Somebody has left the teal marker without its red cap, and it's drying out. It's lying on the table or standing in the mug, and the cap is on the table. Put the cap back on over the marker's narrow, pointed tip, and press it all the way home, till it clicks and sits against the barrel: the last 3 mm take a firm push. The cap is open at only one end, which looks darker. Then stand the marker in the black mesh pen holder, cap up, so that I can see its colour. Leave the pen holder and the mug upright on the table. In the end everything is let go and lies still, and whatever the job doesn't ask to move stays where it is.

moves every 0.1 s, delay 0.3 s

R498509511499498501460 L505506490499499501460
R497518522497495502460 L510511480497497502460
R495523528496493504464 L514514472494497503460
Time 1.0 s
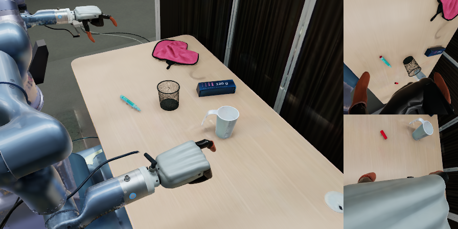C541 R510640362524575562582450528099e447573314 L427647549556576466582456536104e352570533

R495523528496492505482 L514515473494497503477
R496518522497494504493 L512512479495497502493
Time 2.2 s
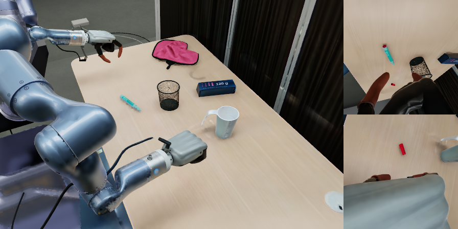C541 R506664391493586550575471560039e461580326 L439666525548579462581477554038e361589531

R496524525493489505500 L513522478494494504500
R495522524495490505500 L512521478494495504500
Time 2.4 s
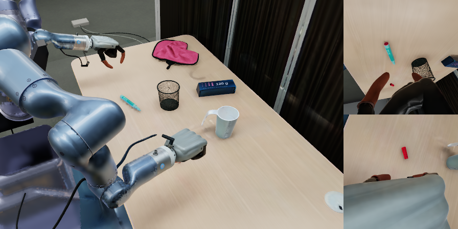C541 R506668396487588546571476566039e464581330 L441670520547579460580482558038e364595529

R496523523494491504500 L511521479495496504500
R495525523494490504500 L511522480495496503500
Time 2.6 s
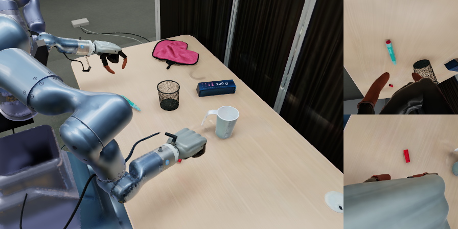C541 R505673401481589541568482571039e467581334 L443674515546579459578486561038e367599527

R495523523495491505500 L510521480495496503500
R497515513496494502500 L506513488497498502500
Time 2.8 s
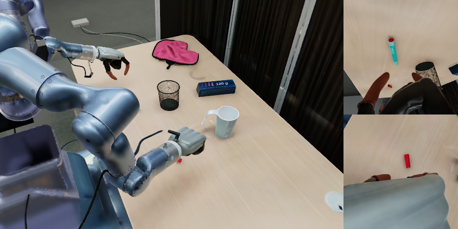C541 R505677406475590537563487576039e470583338 L446678511545579457576491564038e370604524

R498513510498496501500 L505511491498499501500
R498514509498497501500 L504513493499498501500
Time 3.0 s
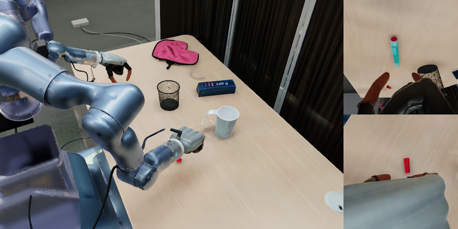C541 R504682410469590532559492581039e472585343 L448683507544578456574495567038e373608521

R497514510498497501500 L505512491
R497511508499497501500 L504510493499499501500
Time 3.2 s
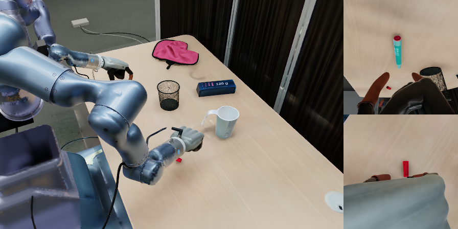C541 R504685413467590529556494583039e473587347 L449686505544578455574497568038e375611518

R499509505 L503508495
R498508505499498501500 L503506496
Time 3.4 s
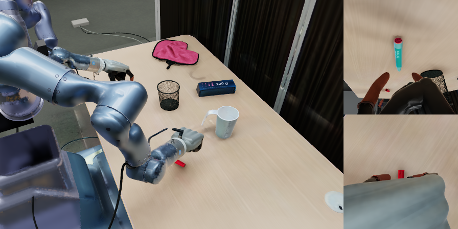C541 R503688415466590527554495584039e473588349 L449688503544578455573498568038e376612517

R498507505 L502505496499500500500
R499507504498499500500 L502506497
